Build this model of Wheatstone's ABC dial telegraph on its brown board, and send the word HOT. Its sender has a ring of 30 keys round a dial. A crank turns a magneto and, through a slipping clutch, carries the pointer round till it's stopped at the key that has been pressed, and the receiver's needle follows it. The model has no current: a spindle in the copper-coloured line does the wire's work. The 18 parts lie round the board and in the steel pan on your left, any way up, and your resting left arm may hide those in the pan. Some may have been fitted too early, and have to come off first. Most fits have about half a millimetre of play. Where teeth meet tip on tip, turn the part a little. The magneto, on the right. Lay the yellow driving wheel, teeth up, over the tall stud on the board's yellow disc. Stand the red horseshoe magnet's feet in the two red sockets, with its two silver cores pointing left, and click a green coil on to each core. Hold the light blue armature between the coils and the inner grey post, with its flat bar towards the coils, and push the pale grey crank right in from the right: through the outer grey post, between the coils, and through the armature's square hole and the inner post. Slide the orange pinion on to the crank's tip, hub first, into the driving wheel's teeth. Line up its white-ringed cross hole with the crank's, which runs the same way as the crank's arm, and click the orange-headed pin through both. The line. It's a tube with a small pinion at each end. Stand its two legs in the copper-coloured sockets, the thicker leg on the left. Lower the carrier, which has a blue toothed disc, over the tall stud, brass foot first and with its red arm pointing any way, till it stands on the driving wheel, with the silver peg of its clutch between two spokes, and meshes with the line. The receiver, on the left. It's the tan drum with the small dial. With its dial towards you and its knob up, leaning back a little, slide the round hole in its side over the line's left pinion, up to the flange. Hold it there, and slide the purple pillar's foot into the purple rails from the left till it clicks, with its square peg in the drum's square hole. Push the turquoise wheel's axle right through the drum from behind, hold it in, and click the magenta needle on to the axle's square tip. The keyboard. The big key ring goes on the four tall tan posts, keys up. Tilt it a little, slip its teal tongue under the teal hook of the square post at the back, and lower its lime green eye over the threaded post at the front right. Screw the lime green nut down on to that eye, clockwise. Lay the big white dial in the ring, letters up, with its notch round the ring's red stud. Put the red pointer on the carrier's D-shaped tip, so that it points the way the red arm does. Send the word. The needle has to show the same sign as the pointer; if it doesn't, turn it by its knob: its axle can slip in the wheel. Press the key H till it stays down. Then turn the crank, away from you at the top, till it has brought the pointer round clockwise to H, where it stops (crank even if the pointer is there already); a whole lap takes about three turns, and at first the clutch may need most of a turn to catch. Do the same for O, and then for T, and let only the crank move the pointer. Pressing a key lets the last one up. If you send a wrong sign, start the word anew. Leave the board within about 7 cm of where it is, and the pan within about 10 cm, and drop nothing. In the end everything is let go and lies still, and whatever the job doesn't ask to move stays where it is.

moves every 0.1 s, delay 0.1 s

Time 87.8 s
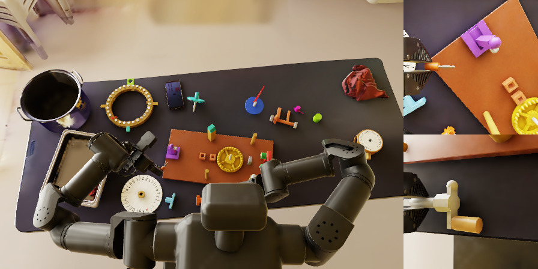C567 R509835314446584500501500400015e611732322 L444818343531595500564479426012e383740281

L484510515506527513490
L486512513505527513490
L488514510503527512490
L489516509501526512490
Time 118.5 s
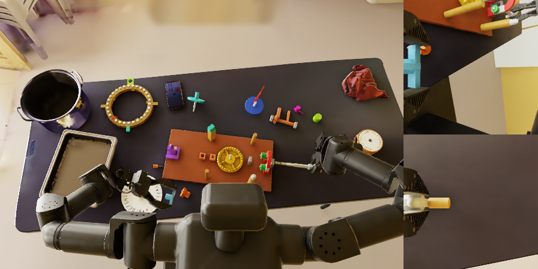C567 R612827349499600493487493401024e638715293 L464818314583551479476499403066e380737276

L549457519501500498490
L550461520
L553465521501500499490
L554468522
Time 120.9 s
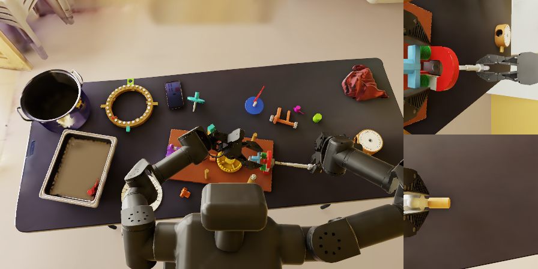C567 R612827349499600493487493401024e638715293 L556820357585551486488493401066e439770312

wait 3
L501504499
L500508499
L499511499
L499511499
L500507499
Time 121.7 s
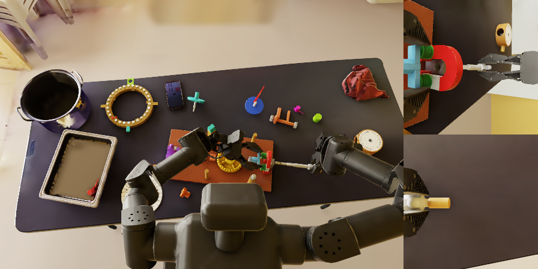C567 R612827349499600493487493401024e638715293 L557822356585550486488493401066e439771312

L500503499
hold
hold
R499501501
R498502501
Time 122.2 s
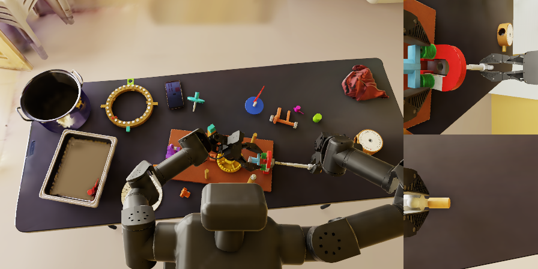C567 R612827349499600493487493401024e638715294 L556824356585551486488493401066e440771311

R498501500
hold
R498500500
R496500500
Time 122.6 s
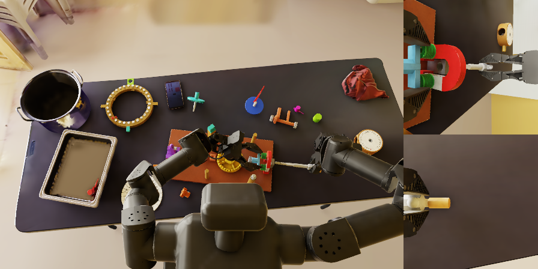C567 R612828350499600493487493401024e637715294 L557824356585551486488493401066e440771311

R494500501
R494500501
R492500501
R490500501
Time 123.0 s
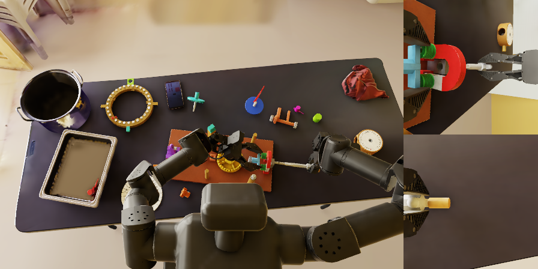C567 R610828350499600493487493401024e637715295 L557824356585551486488493401066e440771311

R489500501e496494510
R490500501e496494510
R492499502
R490499502
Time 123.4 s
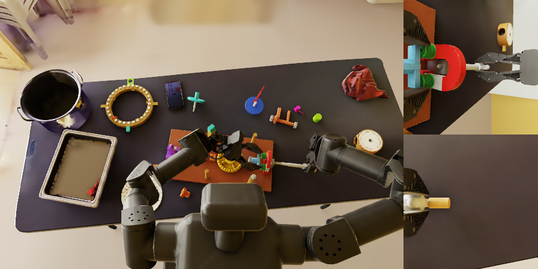C567 R606828350499600493487493401024e635714299 L557824356585551486488493401066e440771311

R489500502
R489500502
R490500501
R490500501
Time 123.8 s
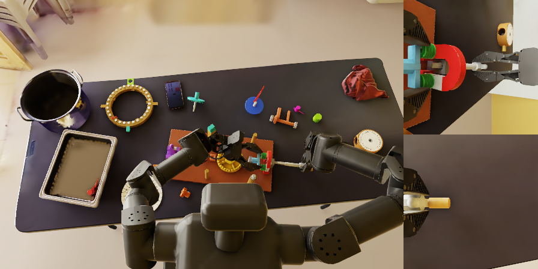C567 R602828351499600493487493401024e634714301 L557824356585551486488493401066e440771311

R489500501
R489500501
R489500501
R490500501
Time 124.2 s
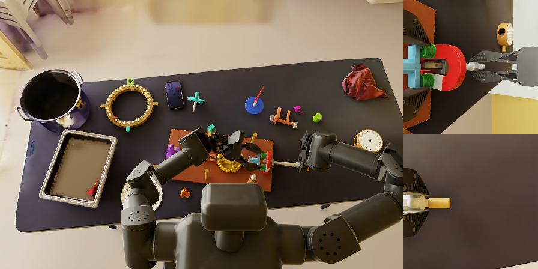C567 R598828351499600493487493401024e632714304 L557824356585551486488493401066e440771311

R489500501
R489500502
R489500502
R490500501
